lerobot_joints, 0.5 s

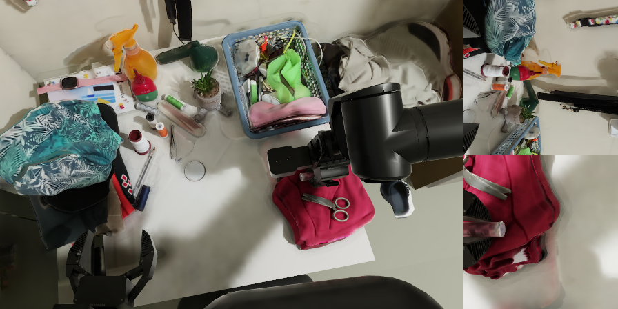R joints -88 -50 108 -132 -48 75 24, 317 -190 62, 0 0 -100, 100 0 0, 18. L joints 71 9 6 -148 8 -3 -5, 264 218 184, 95 -18 -25, -18 -98 2, 94. Camera 157 29 820, 30 -6 -95, -18 -98 0
{"right_j1.pos": -87.9, "right_j2.pos": -49.7, "right_j3.pos": 107.8, "right_j4.pos": -131.5, "right_j5.pos": -47.8, "right_j6.pos": 75.1, "right_j7.pos": 24.0, "right_grip.pos": 19, "left_j1.pos": 71.0, "left_j2.pos": 9.0, "left_j3.pos": 6.5, "left_j4.pos": -148.2, "left_j5.pos": 7.7, "left_j6.pos": -2.7, "left_j7.pos": -5.2, "left_grip.pos": 100}

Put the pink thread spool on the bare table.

{"right_j1.pos": -89.7, "right_j2.pos": -50.2, "right_j3.pos": 107.0, "right_j4.pos": -132.8, "right_j5.pos": -48.7, "right_j6.pos": 76.1, "right_j7.pos": 25.1, "right_grip.pos": 0, "left_j1.pos": 71.0, "left_j2.pos": 9.0, "left_j3.pos": 6.5, "left_j4.pos": -148.2, "left_j5.pos": 7.7, "left_j6.pos": -2.7, "left_j7.pos": -5.2, "left_grip.pos": 100}
